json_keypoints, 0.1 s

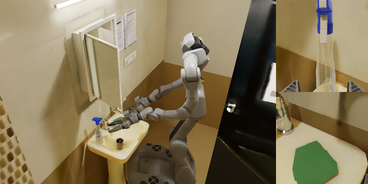R 471 -131 46, 78 22 -59, 27 -96 0, 118. L 556 181 152, 90 27 -34, 28 -96 -1, 66. Camera 142 1563 1474, 11 -82 -56, -99 -14 0
{"right": {"points": [377.7, -157.2, 117.0, 452.2, -64.3, 46.5, 489.6, -197.0, 46.0]}, "left": {"points": [447.4, 148.5, 193.2, 567.7, 139.5, 152.0, 543.5, 221.8, 152.8]}}

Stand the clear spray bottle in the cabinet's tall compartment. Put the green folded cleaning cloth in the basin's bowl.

{"right": {"points": [382.7, -149.9, 114.7, 455.0, -57.2, 40.8, 493.0, -192.0, 41.6]}, "left": {"points": [452.4, 143.9, 201.5, 573.3, 137.3, 162.1, 547.7, 218.7, 162.5]}}
